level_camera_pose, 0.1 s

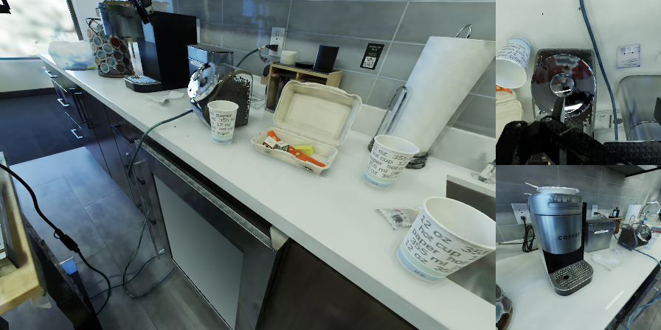R -256 13 656, 35 90 24, -56 0 83, 89. Camera 302, 5 56 83, 100 -9 0
R436503414535590524444500583089

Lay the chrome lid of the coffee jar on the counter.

R439503413539588526446500584089
